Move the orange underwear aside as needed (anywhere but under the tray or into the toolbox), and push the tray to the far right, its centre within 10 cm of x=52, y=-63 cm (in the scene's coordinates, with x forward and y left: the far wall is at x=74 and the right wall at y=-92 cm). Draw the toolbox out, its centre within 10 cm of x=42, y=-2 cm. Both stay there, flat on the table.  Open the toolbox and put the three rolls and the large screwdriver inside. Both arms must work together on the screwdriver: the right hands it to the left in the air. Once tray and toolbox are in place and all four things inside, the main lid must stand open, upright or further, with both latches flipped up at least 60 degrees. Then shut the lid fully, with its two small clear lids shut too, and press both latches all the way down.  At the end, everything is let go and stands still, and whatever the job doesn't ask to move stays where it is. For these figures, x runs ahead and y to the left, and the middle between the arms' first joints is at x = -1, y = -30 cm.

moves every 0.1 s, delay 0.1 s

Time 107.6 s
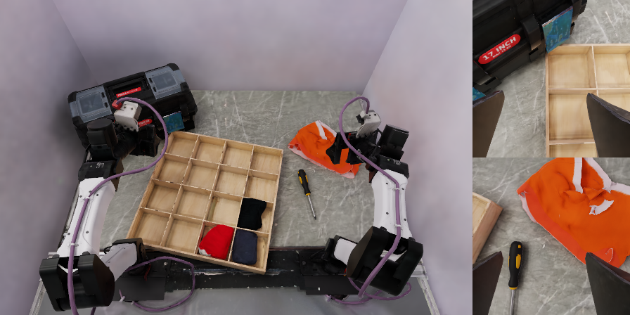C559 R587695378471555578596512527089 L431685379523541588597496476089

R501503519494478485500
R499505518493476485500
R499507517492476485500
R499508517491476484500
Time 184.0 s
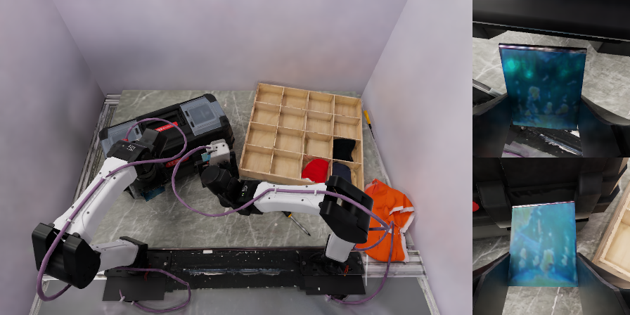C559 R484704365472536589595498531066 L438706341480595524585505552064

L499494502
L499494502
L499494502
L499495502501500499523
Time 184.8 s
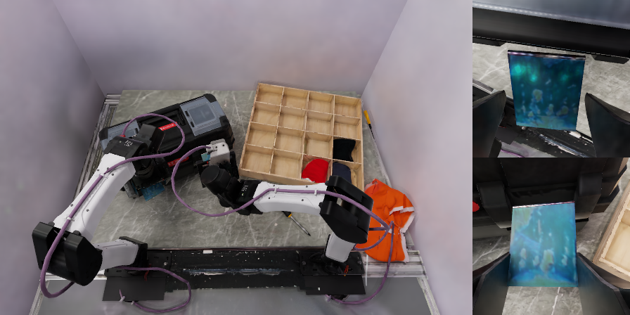C559 R484704365472536589595498531066 L436703343478594525584505554085

L505504495498501497500
L505504496498501497500
L504504496498501498500
L504503496
L503503496
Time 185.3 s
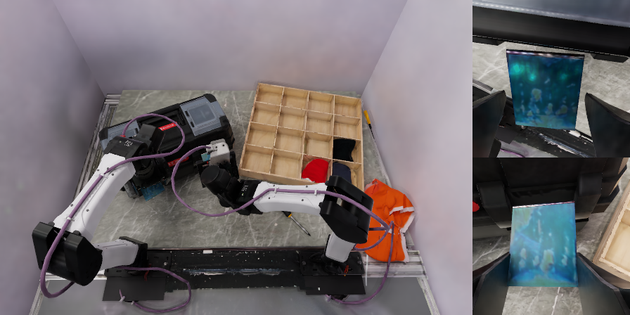C559 R484704365472536589595498531066 L437703343479595525584505554085

L501503497
L501503497
L500502498
hold
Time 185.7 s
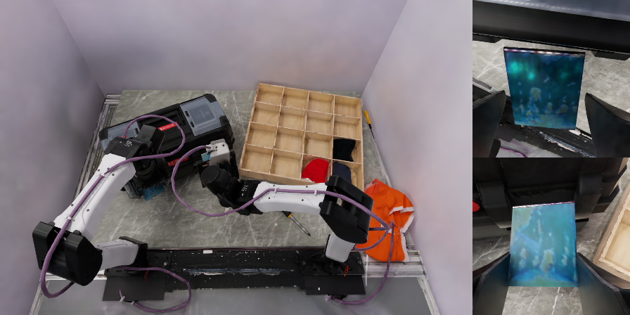C559 R484704365472536589595498531066 L437704342480595523584505553085

hold
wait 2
L503490497
L505481494
L509467491503502500500
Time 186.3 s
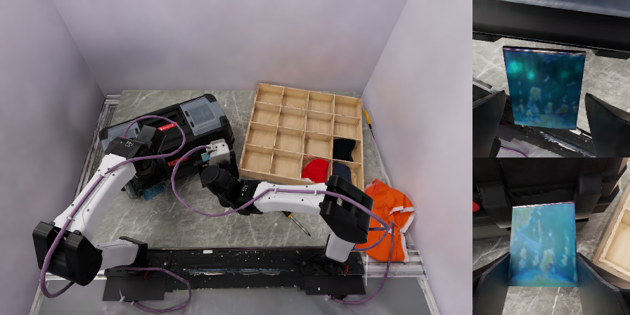C559 R484704365472536589595498531066 L438704341480595522585505552085

L511454490506502501500
L509461496513503503500
L504473500517503507500
L498487506520503509500
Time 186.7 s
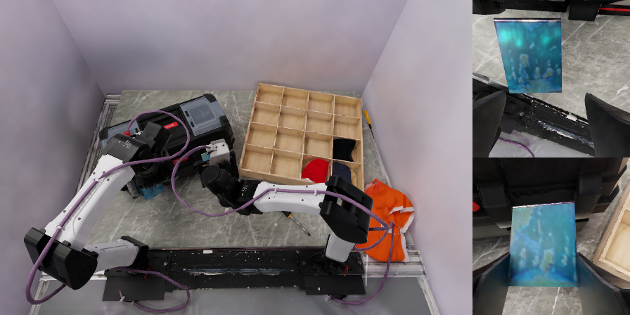C559 R484704365472536589595498531066 L443694340484594531588500547085

L496493512523502511500
L497497519526502511500
L500495524528503510500
L501492528530503509491
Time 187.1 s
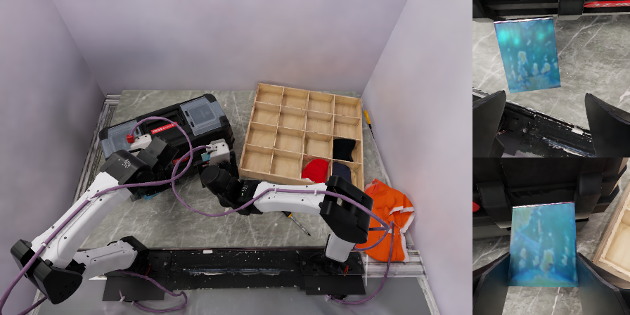C559 R484704365472536589595498531066 L444694339480583552593499538085

L502489529531502509491
L502487529532503509478
L503486529532503509484
L502485528533503508473
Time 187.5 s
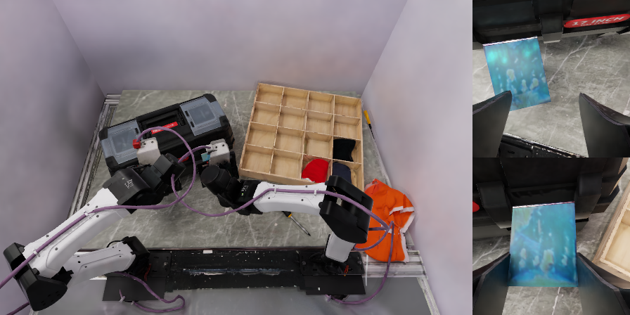C559 R484704365472536589595498531066 L446695343480567572595497530062

L503483528533503508483
L504482527533504508473
L505480527533504508483
L505478526533503508473
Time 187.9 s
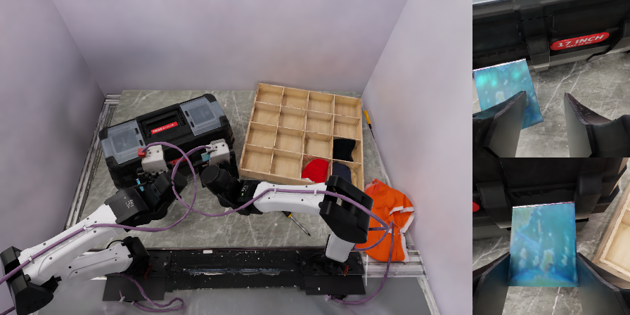C559 R484704365472536589595498531066 L447696347483547586598496521036

L506476524532503508483
L506474523530500507474
L506474522529497506484
L504474521525491504492
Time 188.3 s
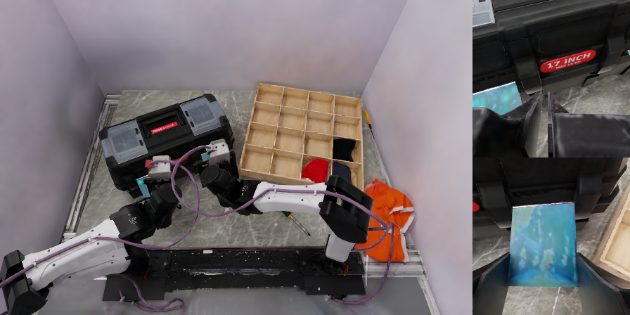C559 R484704365472536589595498531066 L449697352487523597599501513004

L503476518521487502500
L501477514516487499500
L499480510513484497500
L496483508511482496500
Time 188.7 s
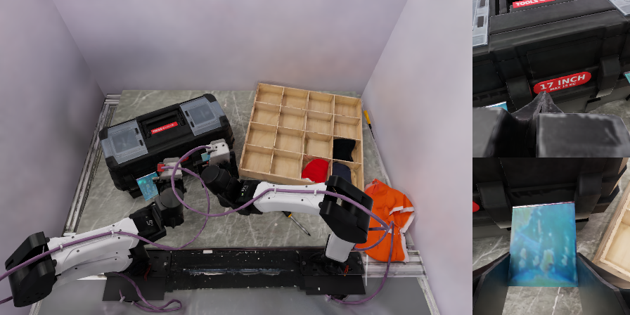C559 R484704365472536589595498531066 L451696357479506598598507521000

L495486508510480496500
L495489507508482496500
L495489506508484495500
L495485503508488493500
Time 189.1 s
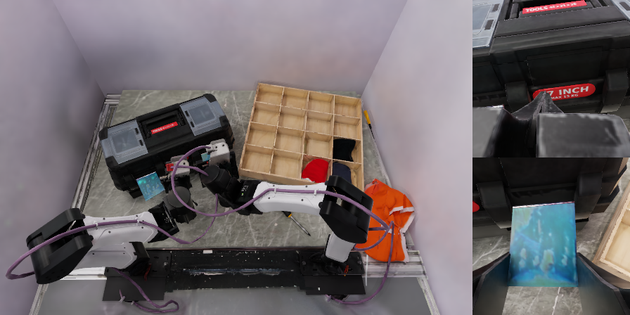C559 R484704365472536589595498531066 L451696360465500594593509535000

L496485501506492493500
L496486500505495494500
L497488500504497495500
L499491501503498496500
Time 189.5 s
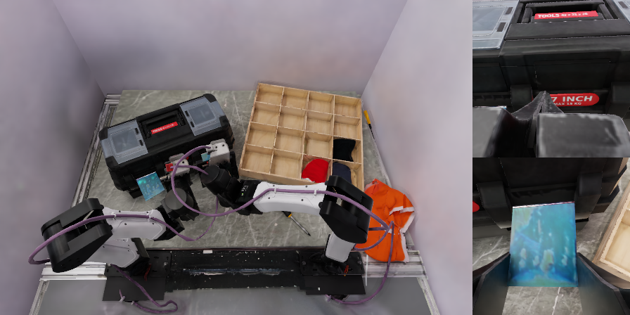C559 R484704365472536589595498531066 L450694360458497591591504542000

L500494502
L501497502
L501498502
L502498502
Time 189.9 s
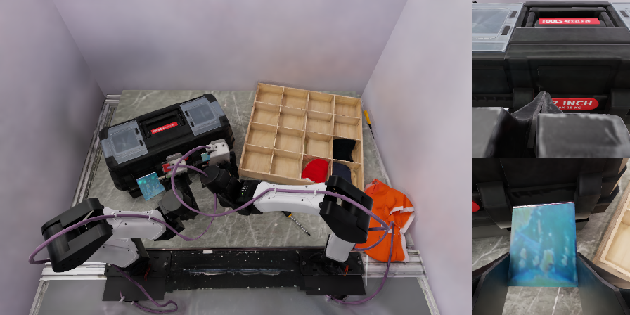C559 R484704365472536589595498531066 L450693360457497590590501544000

L502498501
L502498501
hold
hold
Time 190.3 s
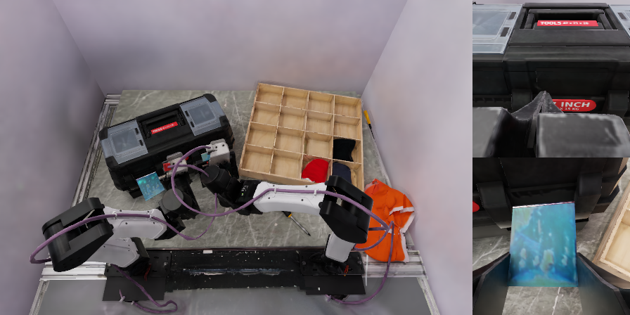C559 R484704365472536589595498531066 L450692360456497590590500544000

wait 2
R500501499500499500490 L499501502
R500501499500498500490 L498502504
R500501499500496500490 L497503508
R500501498500494499490 L495503512
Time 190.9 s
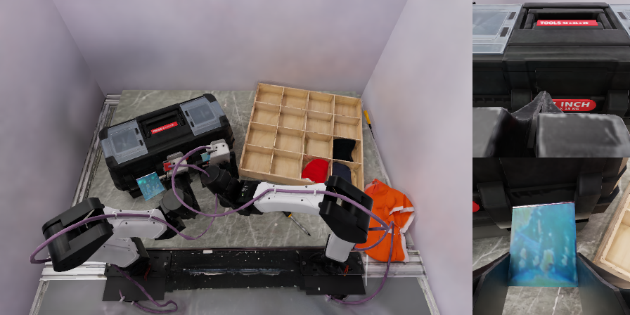C559 R484704365471535589595498531066 L450693360456497590590501544000

R500501497499492499490 L494503516
R500501496499490499490 L495503517
R500501495498490498490 L498503515500502499500
R499501493498489498490 L500502512
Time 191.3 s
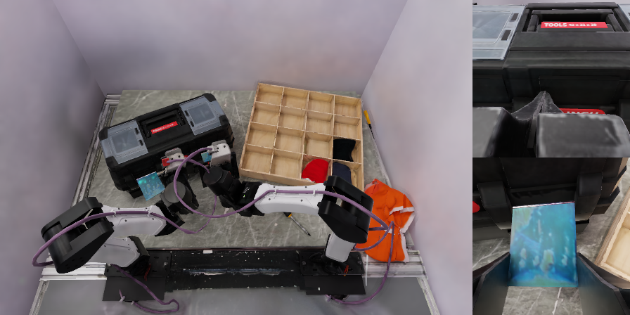C559 R484704366470533589594498533066 L447694364454497589589502546000

R498500492497490497490 L503501508501503499500
R498501491497491497490 L502501506501503499500
R499500491497492497490 L501498506
R499500490497492497490 L499495506
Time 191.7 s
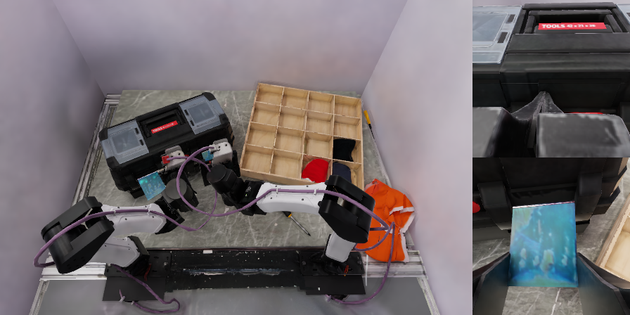C559 R485704367468532589594499534066 L447694365454497589589501546000

R499501490497493497490 L498488509
R499502490497493496490 L496481512
R498504490498494495490 L493474516
R498506489498495494490 L491471518501501498500
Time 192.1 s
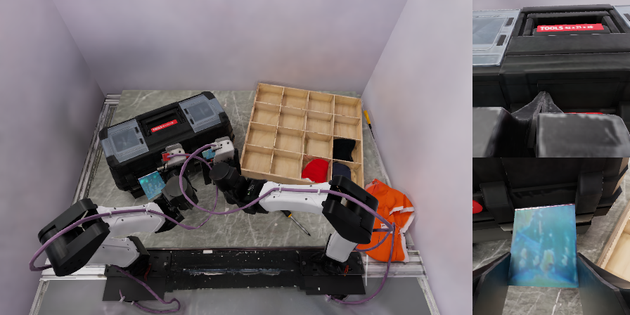C559 R485702368465532588593502536066 L447691367455497589589502545000

R499507490498495494490 L490472521499502498500
R499508490498496494490 L490475523497503499500
R499508490498496494490 L490479524494503500500
R499508490498496494490 L490484524491503501500
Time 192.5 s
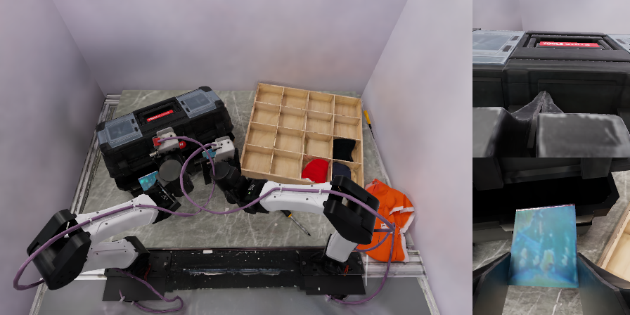C559 R485702368465532588593502537066 L445679372453496588588496546000

R499507491499496494490 L490489525489504501500
R498507492499497494490 L490493524488504500500
R498507492499499494490 L490496524487504500500
R498506493499501495490 L490498525487504499500
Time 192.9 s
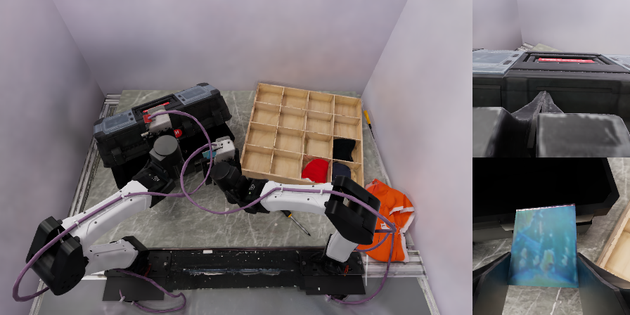C559 R485702367465533587593502537066 L441669379454500589589496546000

R498506495499502495490 L489501526486503499500
R498506497499504495490 L490502527486504498500
R498505500500505495490 L490505528486504498500
R499505501500506495490 L491506528487504498500
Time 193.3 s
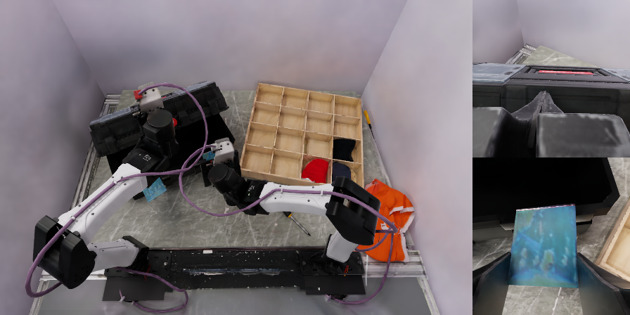C559 R485702365466534587593502536066 L437662388453507588588498547000

R499505503501506495490 L491508529487505497500
R499506505501506496490 L491509529487505497500
R500506507502505496490 L491511530487505496500
R500506509502505496490 L491512530487504496500
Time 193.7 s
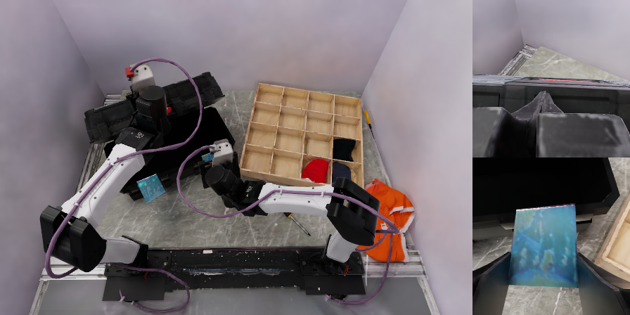C559 R485702363467536587594502534066 L432657397453514587588499547000

R500506509502505496490 L490514530488504495500
R500505509502504496490 L490515530488504495500
R503505509502504496490 L489516529488504495500
R506505509502504496490 L490517529488504495500
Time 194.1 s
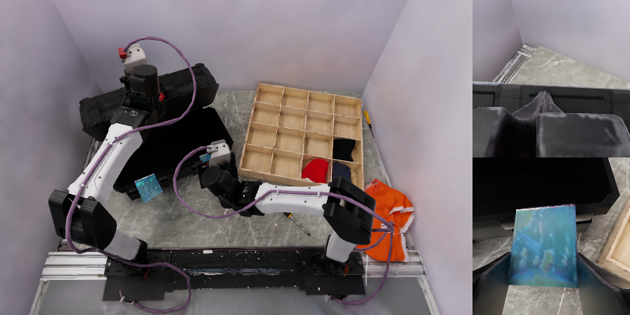C559 R483702363468536588594502533066 L427656407454522586588500547000

R508505508501503496490 L490518529488504495500
R508504507501503496490 L490519529488503495500
R508505506501503497490 L490521528489503495500
R508504506501503497490 L489522528490503495500
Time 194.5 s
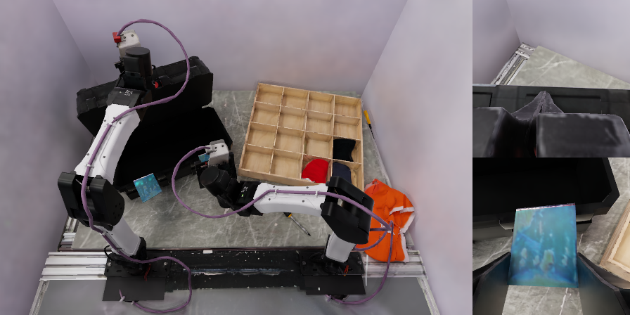C559 R482702364468535588594502533066 L423657418456529585589501546000

R508504506501502497490 L489522525492502495500
R508504505500502497490 L489522523493502496500
R508504503500502497490 L492519516494502497500
R507504503500502497490 L494514512494502497500
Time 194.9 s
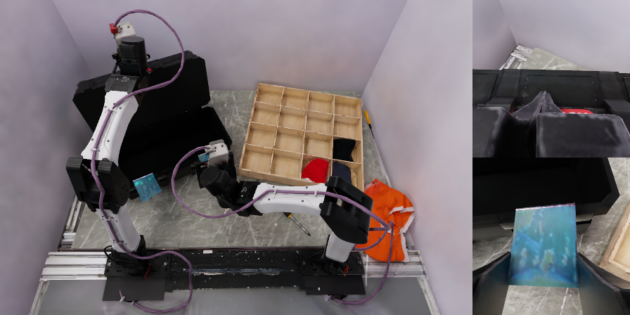C559 R482702364468535588594501533066 L419659427457533584589500545000

R507504503500502497490 L496512509494502498500
R507504503500502497490 L496510508494501498500
R507504503500502497490 L496509506495501498500
R507505502500502497490 L495507505495500499500
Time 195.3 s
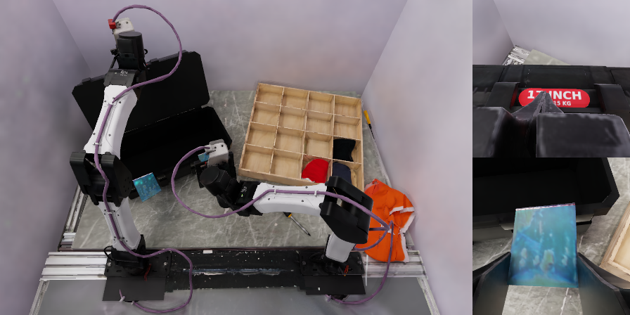C559 R482702364468534588594501533066 L418659431459535584590500544000

R507505502500502497490 L494504505496500499500
R507505502500502497490 L493502506
R507504501500502497490 L492499505
R507504501500502497490 L493498503
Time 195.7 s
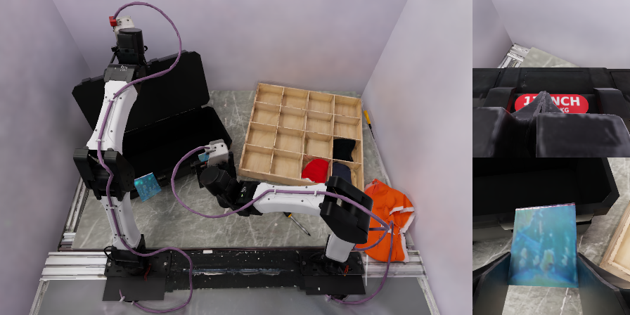C559 R482702364468535588594501533066 L417660433459539583590501544000

R506504501500502497490 L494498501
R506503501 L495498500
R506503501 L496499500
R505502501 L495498501
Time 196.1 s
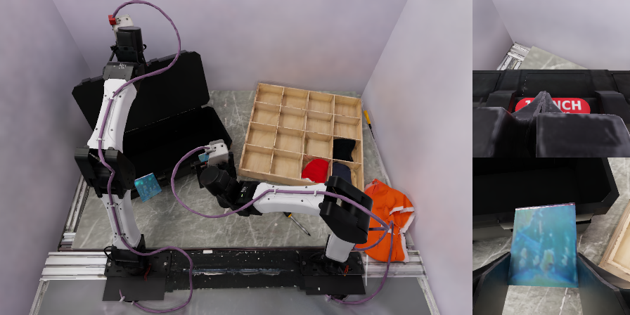C559 R482703364468535588594501533066 L417660434459540582590502544000

R505502501 L495498501
R505502502 L496497501
R505502501 L497498501
R505502501 L499498501
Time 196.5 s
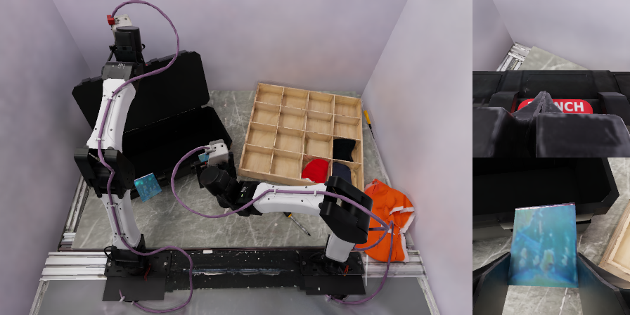C559 R482703364468535588594501533066 L416660434459540582590501544000

R505502501
R504502501
R504502501
R504501501
R504501501
R504502501
R504502501
R504502501500501499521 L504494494
R504501501500501499521 L507488487
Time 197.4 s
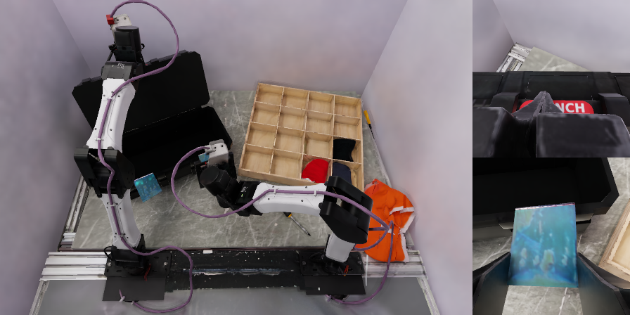C559 R482703364469535588594500533066 L416660434459540582590501544000

R503497495500500501519 L513480476
R487485485499496510500 L518473466500501499500
R479478478498494514500 L519465458
R483470467497493515500 L524466452500502495514
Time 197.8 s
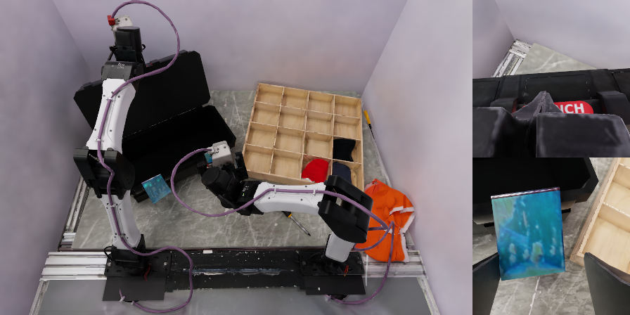C559 R491707366482537591595485525086 L418659431460541582590502543000

R487463457496492515500 L525473450498504492507
R486461456495491517500 L522484456496503491506
R492469463490490516500 L526498457493507488500
R497481471485490514500 L532507457490510485500
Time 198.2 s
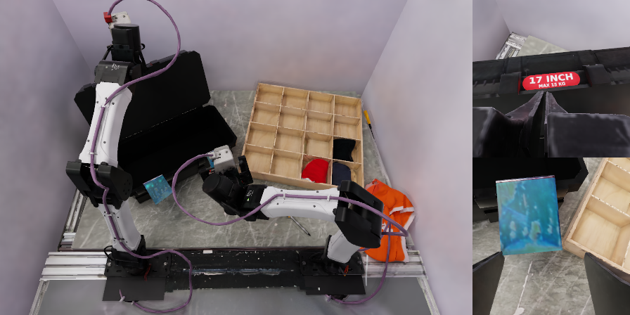C559 R495702359483538591594480526086 L423651420465543583592497540005

R492489476484490514500 L530508462491510486505
R490495477479487514500 L533510459490511485509
R490498479476486514500 L536513457489512484508
R484496480477486517500 L532514462489510486500
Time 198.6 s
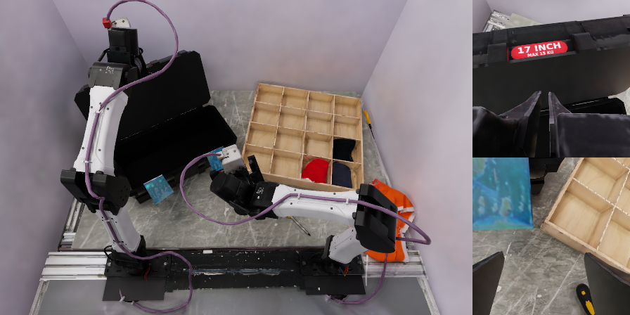C559 R505702357487548587592473529086 L429652412477552582594489533011

R484494479476486517500 L535514459489511485506
R482494477475485517500 L536514457488512483506
R477492478478486518500 L532513460489511486500
R479489480477486517500 L534511458489511484506
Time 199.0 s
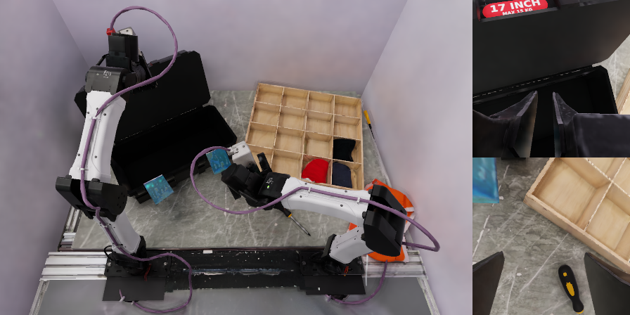C559 R515707356491564576589472535086 L437655404493562578594479525018

R478487480477485517500 L536512456489512483505
R473484482480486519500 L532512460490511485500
R476483483479487519492 L534512457489512485506
R476484482479487518492 L536511456489513484506
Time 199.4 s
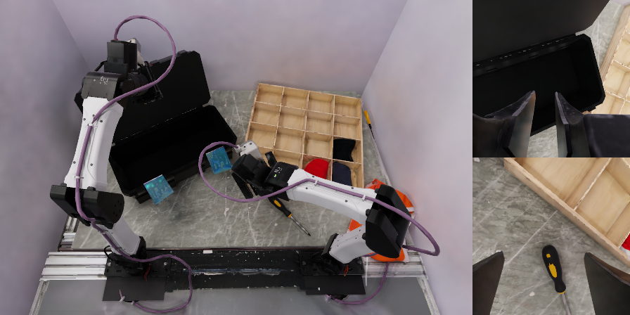C559 R523711354495578562586471543085 L444658395508568573593468519023

R472482484481488520494 L532511460490511486500
R475484486481488519492 L534512457489512484505
R477487485479488517492 L536511456488512483505
R473486487482489518494 L532510460489511485500
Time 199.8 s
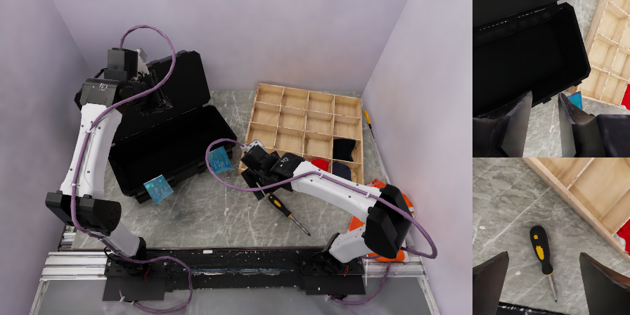C559 R531712352497588548582475551074 L451661387524571566590458513031

R475489489481490517492 L535510458489512484506
R477493489480489515492 L536510455488513483506
R474492490483491516494 L531509459490511485500
R476494492483492516492 L534507458490512484506
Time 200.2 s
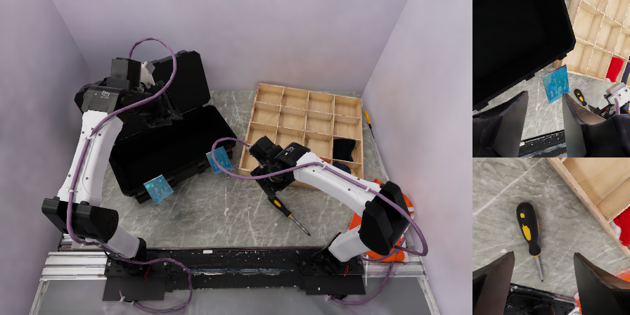C559 R538714350502595531578479559064 L459664378539573556585447509038

R477496492483492516492 L535507456489513483505
R473495494485493517495 L532507461491512485500
R467506497490496519500 L533506461491513483506
R459513498495497521500 L533505462491512483506
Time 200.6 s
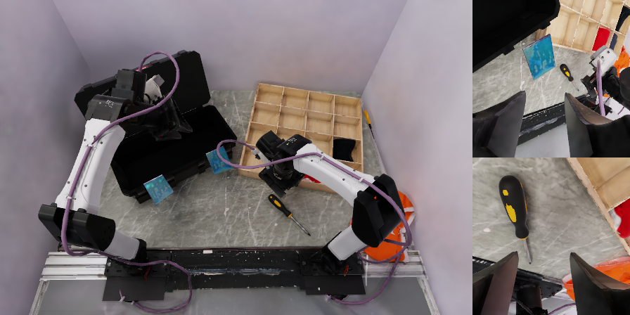C559 R545716348508599515574484565056 L466667369553572545578438507043

R455514500498498522500 L531504465492511484500
R455511500498500522500 L530502466493511485506
R453503503500501523500 L526500469494510486505
R452498504501502524500 L523501471494509487500
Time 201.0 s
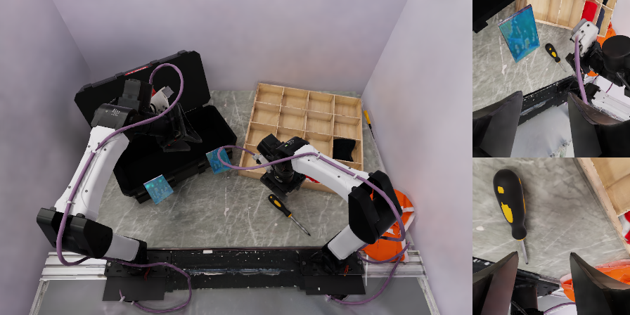C559 R546721347509599510572486568056 L473669360566567534570429506053

R452497503501502523500 L521500474495508488500
R453496502500502523500 L518500476495507489500
R453496502500502523500 L515499480496506491500
R456496502500502522500 L513499481497506492500
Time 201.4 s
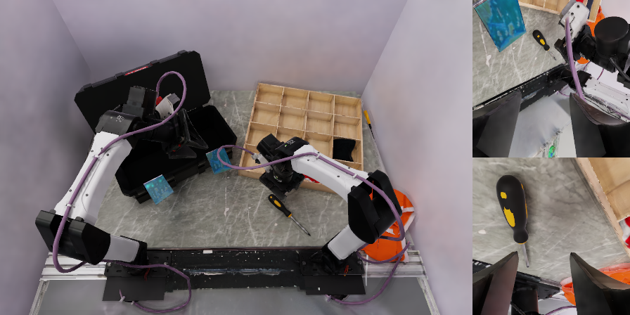C559 R545721347507599511572488568056 L477670357572564528565424506053

R461495502500502519500 L513499481497506493500
R467495501500501516500 L513501480496506493500
R474494500499500513500 L512501479496506493500
R481494500499500510500 L511501481496505494500
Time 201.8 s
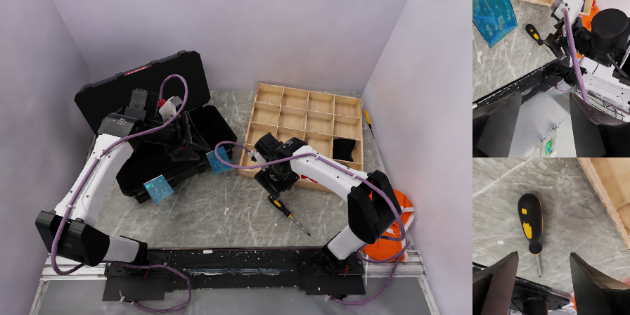C559 R539722348497599512574494567056 L479671355575561525562422505053

R488495499499499507500 L509500483497504495500
R493497498499499504500 L507498485498504496500
R498498497 L506499486498503496500
R500498498 L505500486498503496500
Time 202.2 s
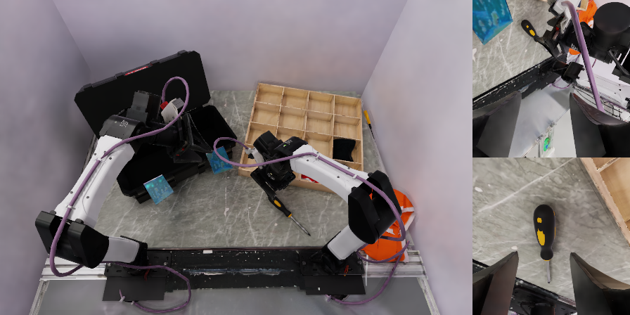C559 R535721348490599512575500566056 L480671354576560524561421505053

R502499499 L505500487498503497500
R502499499 L504499488498503497500
R502500499 L503498493499502498500
R502501499 L501501496
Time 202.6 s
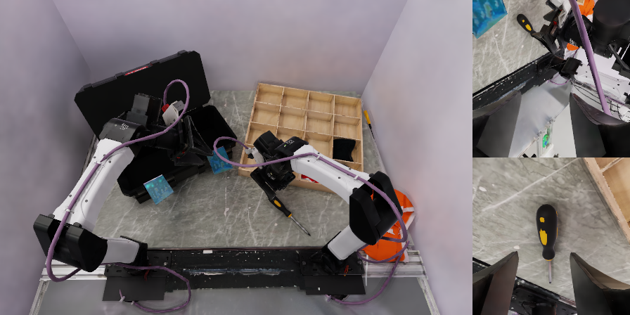C559 R534720348489599512575500567056 L481670351579558521559419505053

R503501500 L500502499
R503501500
R503501500
R502501499
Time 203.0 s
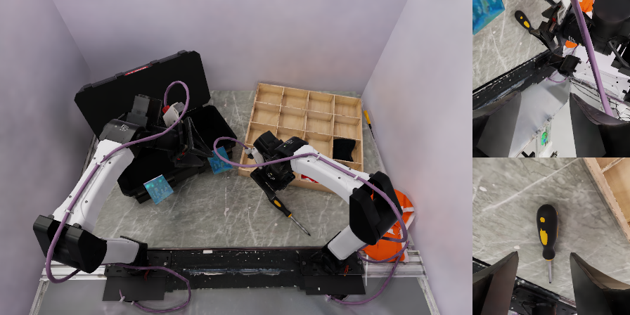C559 R534720348489599512575500567056 L482670350579558520558419505053

R502501499
R503511499
R504521499
R505535499499499500500
R506548499499498499500
R504542501
R501540504
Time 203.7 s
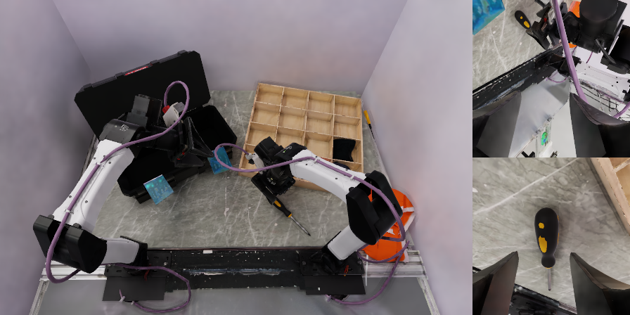C559 R536727346490599511574500567056 L482670350579558520558419505053

R500537505
R501534504
R502530502
R502521502
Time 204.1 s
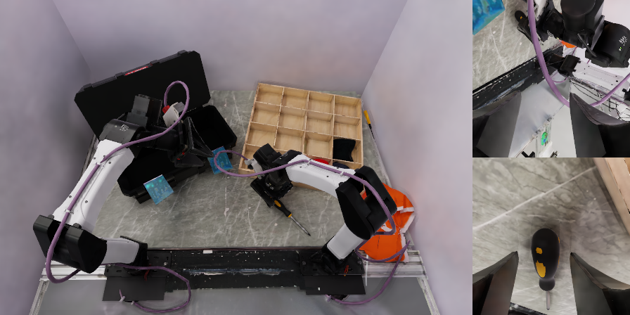C559 R535736347489599511573500568056 L482670350579558520558419505053

R502515502
R504513500
R505513498
R506513497498500499460
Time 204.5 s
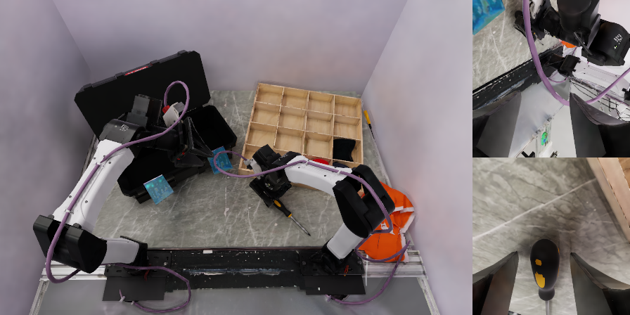C559 R534737348488598513573500568056 L482670350579558520558419505053

R506513497498500499460
R506511497498500498460
R505509498498500499474
R505509497498500499473
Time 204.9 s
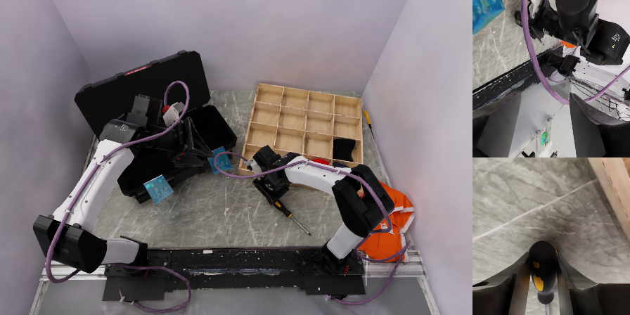C559 R535738348488598513573500568027 L482670350579558520558419505053

R505509497498500499473
R505501497
R505493497
R505474497
R505454497
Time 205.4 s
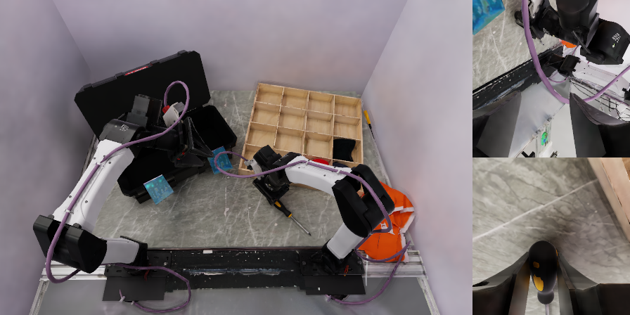C559 R535738348487598512573501568027 L482670350579558520558419505053

R503435499
R499422503
R501432500
R506449494
